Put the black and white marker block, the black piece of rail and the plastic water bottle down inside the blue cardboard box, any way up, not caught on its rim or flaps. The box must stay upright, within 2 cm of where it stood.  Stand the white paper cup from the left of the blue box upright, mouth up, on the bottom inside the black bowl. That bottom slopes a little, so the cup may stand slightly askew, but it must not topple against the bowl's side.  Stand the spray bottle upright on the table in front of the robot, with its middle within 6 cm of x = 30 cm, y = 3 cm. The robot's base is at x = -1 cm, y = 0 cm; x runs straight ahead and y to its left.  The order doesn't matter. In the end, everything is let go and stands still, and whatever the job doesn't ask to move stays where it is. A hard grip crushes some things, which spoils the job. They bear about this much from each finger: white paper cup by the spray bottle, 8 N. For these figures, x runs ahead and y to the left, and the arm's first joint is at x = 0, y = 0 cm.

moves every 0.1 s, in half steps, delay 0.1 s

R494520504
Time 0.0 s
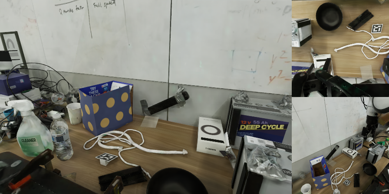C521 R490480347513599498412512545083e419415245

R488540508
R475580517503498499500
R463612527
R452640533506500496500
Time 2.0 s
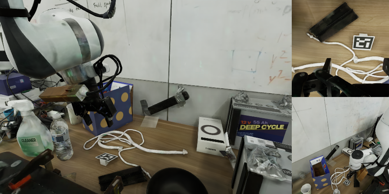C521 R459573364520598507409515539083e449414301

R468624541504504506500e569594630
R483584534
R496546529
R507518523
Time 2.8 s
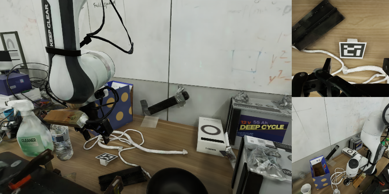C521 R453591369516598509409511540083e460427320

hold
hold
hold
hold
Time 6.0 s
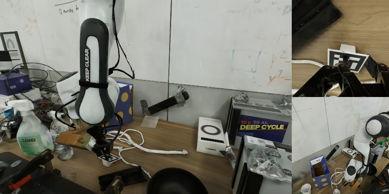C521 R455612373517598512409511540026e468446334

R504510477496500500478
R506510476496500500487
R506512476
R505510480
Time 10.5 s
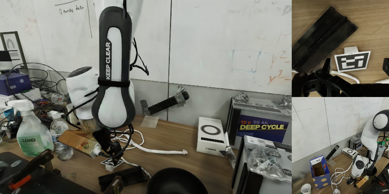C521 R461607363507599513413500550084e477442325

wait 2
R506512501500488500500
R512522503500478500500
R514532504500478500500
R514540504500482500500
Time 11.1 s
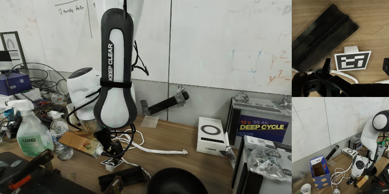C521 R461608363507599514411500545084e478443325

R509542504499488502500
R506544505499492502500
R507532503
R508520501
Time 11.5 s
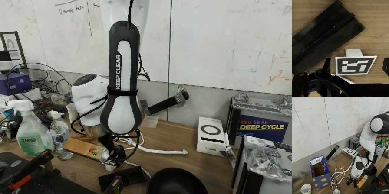C521 R462613364506599514408499540084e480448327

R509510500
R510504498
R510502498
R510500498
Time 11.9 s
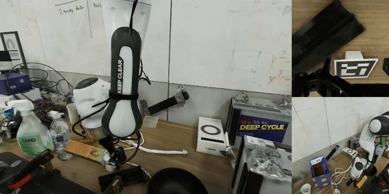C521 R462615364505599514408499539084e481450328

R508500497
R505500498
R503500499501500498460
R498500499501500498460
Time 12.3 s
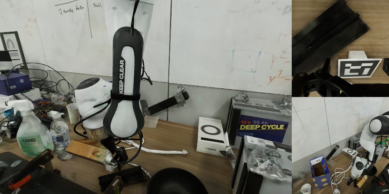C521 R463615364505599514408499539083e482450327

R496500500501500498460
R497500501501500498460
R498500499501502498460
R498500499499502497460
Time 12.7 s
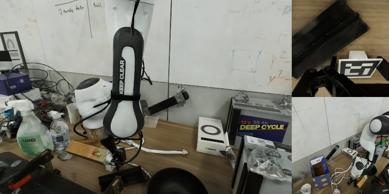C521 R463615364505599515408499538066e482450327

R499500497498502499460
R500500496
R500500496
R500500496
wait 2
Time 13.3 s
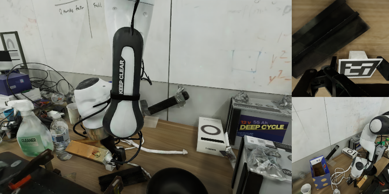C521 R463615365506599515408499538066e482450327

hold
hold
hold
R499476497
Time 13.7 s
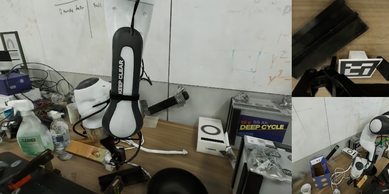C521 R463615365506599515408499539066e482450327

R499452497
R498412504498494499490
R499374517500490500490
R498354534498480499490
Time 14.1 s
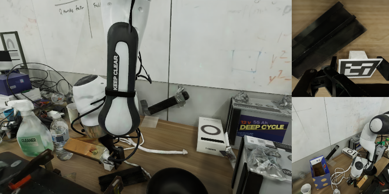C521 R462612363505599512408500540066e478446327

R498364543501480498490
R487382549503478497490e403406463
R481400546504480500490e441422447
R488420527501480503490
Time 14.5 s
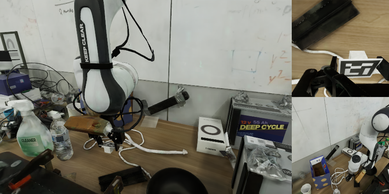C521 R462596370506599510405502532066e464434326

R497418527501478503490
R498414528499476502490
R497394545498468499490
R501402538496470498490
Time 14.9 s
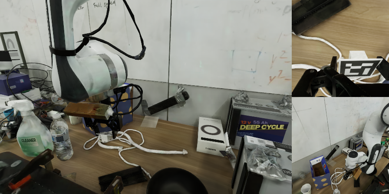C521 R459588375502600509403500524066e462427318

R498382552497464497490
R496364566495458496490
R494348587494452495490
R495338603494448493490
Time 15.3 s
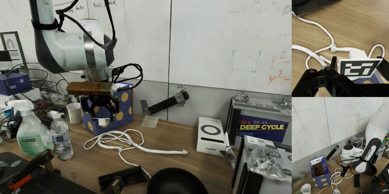C521 R456573383499600505400499507066e461420308

R495344623494444493490
R492352635494442495490
R488372653493442497490
R483388668492442499490
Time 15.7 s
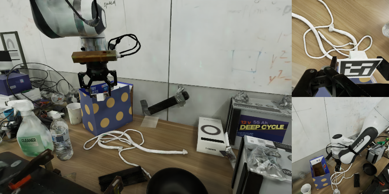C521 R453553397502600499402502479066e455416304

R477418687491442500490
R475444700491442500490
R478476703491446500490e551626655
R484500706491450500490e529646664
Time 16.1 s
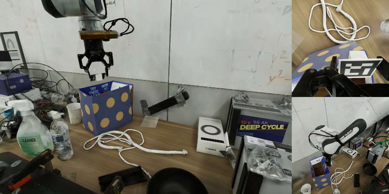C521 R446539418506600493413502451066e458423314

R490516687494458499490
R495522671495464498490
R505518640497474497490
R513512618500482496490
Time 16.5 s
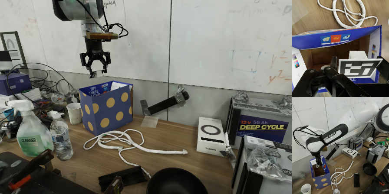C521 R440541439508599489427498432066e459439332

R522500587503490497490
R528492565505496498490
R531486549506498496490
R533482539507500494490
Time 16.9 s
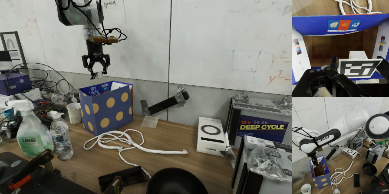C521 R439544447508599487431496428066e457448340

R530482536507500494490
R527484532507500494490
R523486528506500496490
R515492520
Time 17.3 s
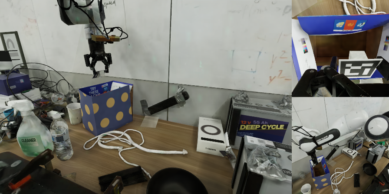C521 R441542449509599489431498427066e457450341

R508498510
R503500503
hold
hold
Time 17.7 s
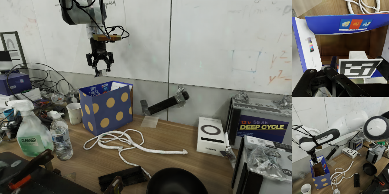C521 R443542452510599490431500427066e457451342

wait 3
R501522498
R501546498
R501580498
R499606502
R496624505504498502490
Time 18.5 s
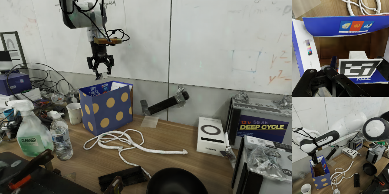C521 R444548451511599489432499427066e457453343

R496628505
R493626506
R493622506
R492612507505502502490
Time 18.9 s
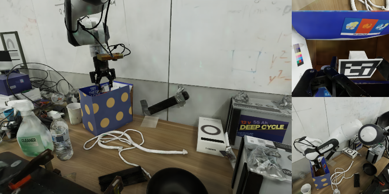C521 R444566451511599488433498425066e458461346

R491604509506504501490
R490598513506504501490
R488594517506506501490
R487588518507506503490
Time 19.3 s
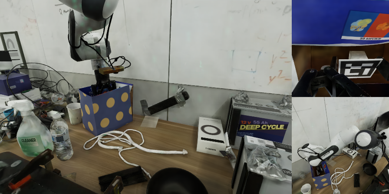C521 R444582449512599488435498424066e458469349

R489582519507508503490
R492576518507508503490e483550514
R494570517508508501490e483546512
R493562516505508502490
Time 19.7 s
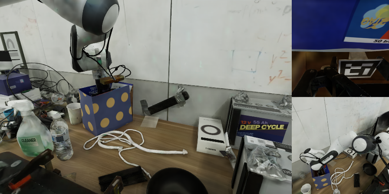C521 R444594450512599488435499424066e457476351

R489556515505508504490
R489538515506508505490
R489524515506508505490
R490512513506508505490
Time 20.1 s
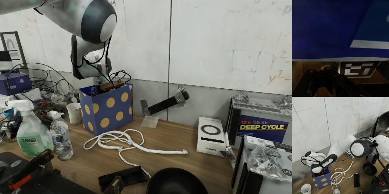C521 R444602450513598488435499424066e455481352

R492504514506506505490
R491504511506506505490
R489504510506506505490
R490506507505506504490
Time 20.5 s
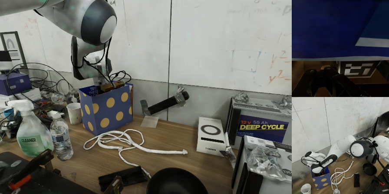C521 R444602451512599489435500424066e455482352

R493506501503506503490
R495504498501504503514
R497500497499504502509
R499498497499502502509
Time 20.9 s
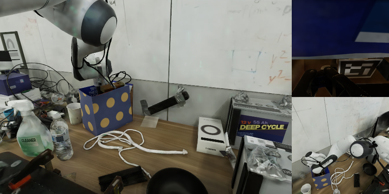C521 R443603452511599491433500426068e455483352

R499498497
hold
R501498498
R501498498
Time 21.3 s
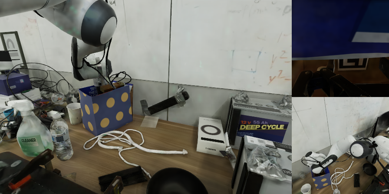C521 R443603452510599491432500426074e455483352

R501498498
R501496498
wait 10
R502500496
R502500496
R500500496
R500500496
hold
hold
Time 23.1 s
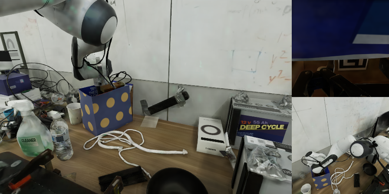C521 R443603452510599491432500426074e455482352

hold
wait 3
R500476500
R497452501
R497412501
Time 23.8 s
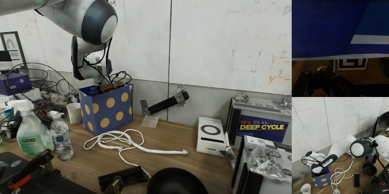C521 R443601452510599491433500426074e455481352

R497380497
R499356493
R500342489
R504332486
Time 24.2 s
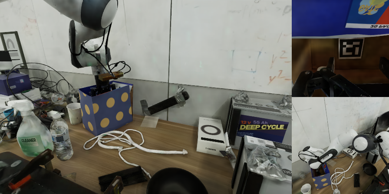C521 R442585453509599492432500427074e456471350

R505328485
R512328473495504496500
R518330460494512495500
R535370417488536492509
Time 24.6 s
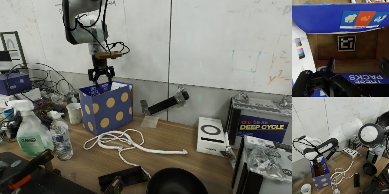C521 R442559452509599490431500428074e457457345

R551408378483558490509e502392433
R562466348478578490508e510404430
R571506333474588488500
R573538329473594492500
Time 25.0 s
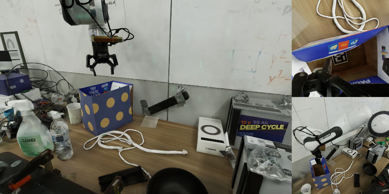C521 R448545436507597479414495449084e458443336

R569556334471596496500
R563570342474596499500
R558576353475596502500
R553584364478594505500
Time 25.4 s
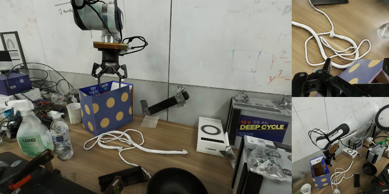C521 R459554410493592461401491496084e464437329

R550588371478594505500
R549592377479594508500
R547594381479594508500
R547594385479592508500
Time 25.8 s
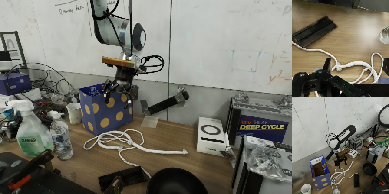C521 R467568387468584457411488544084e473436322

R548598388479592508500
R546600394479590508500
R545602400478588510500e566538471
R540594417479578508500e561542477
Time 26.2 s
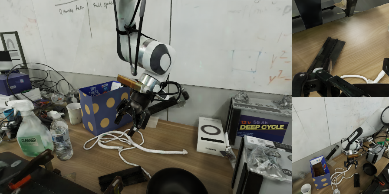C521 R475581365444576467441492580084e482438315

R536584435481568507500
R528566462486550502500
R523552482489538500500
R516536503495522498500
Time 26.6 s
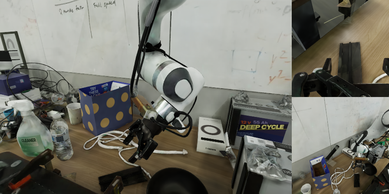C521 R480591351431570481471498596084e490442310

R512524517497512497500
R510518522499506497500
R509516524
R510516522
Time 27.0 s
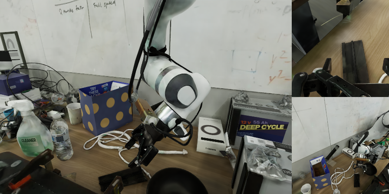C521 R480593349430569484477499597084e492443309

R510516522
R510516522
R507514519
R504510515
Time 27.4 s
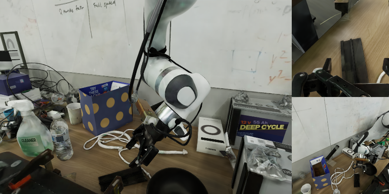C521 R481594350430570485479500598084e492444310

R503506508
R503502503
hold
R501496498
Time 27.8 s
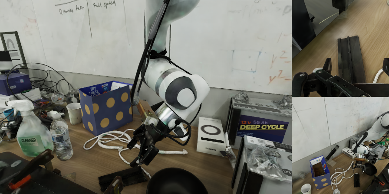C521 R481595352430570485479500598084e493446311

R500496496
R500496496
R500496496
R500496496
R500496496
R500496496
R500496496
R500496496
R500496496
R500496496
R500496496
R500496496
R495520496
R494542495498498499500
R489574495
R486602496499496497500
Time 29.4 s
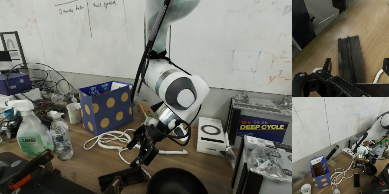C521 R481596352430570485479500598084e493447311

R484610497
R482606501
R483590503
R483574503
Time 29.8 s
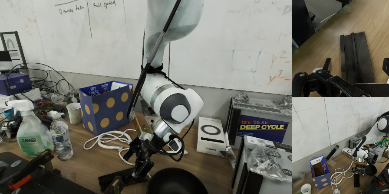C521 R477608350430570484478501598084e496454314

R493554506
R499538506
R507530508
R510524507
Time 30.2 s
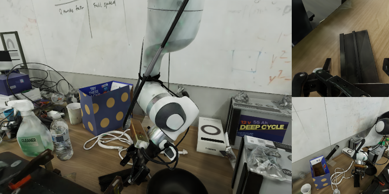C521 R474613350430569484478501598084e497458315

R508524506
R507524503
R505522502
R504518502
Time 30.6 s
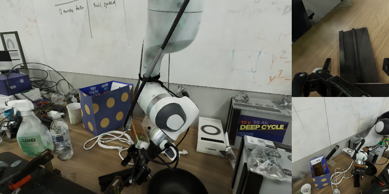C521 R475614350431570484478501598084e497459316

R502510501502498501460
R502504501502498501460
R502500501502498501460
R500496500502498501460
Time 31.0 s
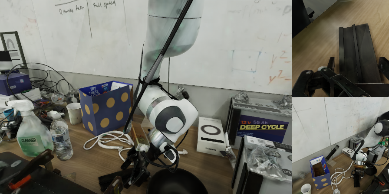C521 R475616351431571483477501597068e498461317

R500496500502500501460
R498496499502500501460
R498496499500500500460
R498496499
